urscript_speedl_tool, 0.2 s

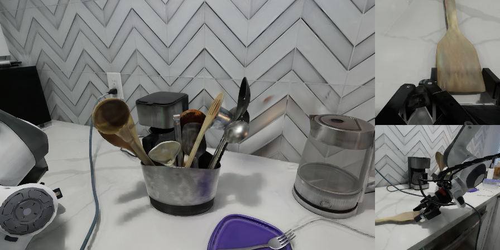R -450 418 463, -60 52 61, 72 1 70, 60. Camera 436, -1 38 93, 100 2 0

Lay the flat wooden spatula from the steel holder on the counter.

speedl(in_tool([-0.006, 0.000, 0.006, 0.00, 0.00, 0.00]), a=5)
rq_move(196)
